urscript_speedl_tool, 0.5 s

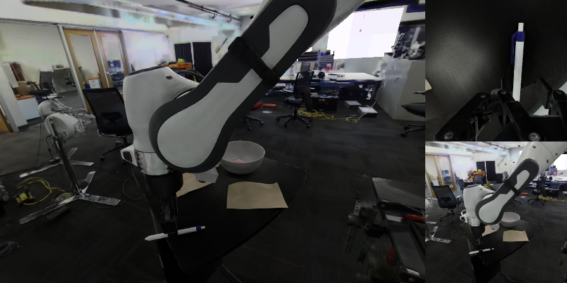R -112 369 339, 0 100 0, 20 0 -98, 40. Camera 401, -2 42 91, 100 5 0

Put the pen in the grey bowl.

speedl(in_tool([-0.004, 0.001, 0.029, 0.00, 0.00, -0.01]), a=5)
rq_move(151)
